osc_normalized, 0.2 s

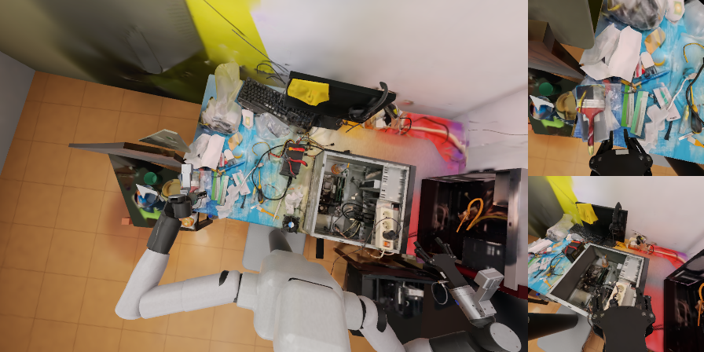R 255 -431 413, 76 30 -58, 36 -93 -1, 70. L 256 485 133, 17 5 -98, 25 -97 -1, 23. Camera 308 174 1111, 10 2 -100, 20 -98 0

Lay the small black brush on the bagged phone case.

[0.000, 0.000, 0.000, 0.000, 0.000, 0.000, -1.00, 0.076, -0.402, -0.179, 0.032, 0.054, -0.188, 0.33]
